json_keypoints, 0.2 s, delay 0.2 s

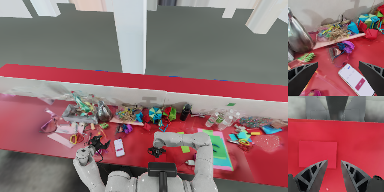R 300 -26 69, -18 1 -98, 7 100 -1, 26. L 360 421 225, 76 -29 -58, -38 -92 -3, 90. Camera -61 77 1279, 66 2 -75, 4 -100 1
{"right": {"points": [321.4, -26.9, 187.6, 298.8, -49.2, 69.6, 301.9, -3.2, 69.3]}, "left": {"points": [269.3, 455.8, 295.3, 339.3, 370.1, 223.4, 381.1, 471.6, 226.9]}}

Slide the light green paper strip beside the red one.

{"right": {"points": [324.4, -31.9, 190.6, 301.5, -54.1, 72.6, 305.8, -7.2, 72.3]}}
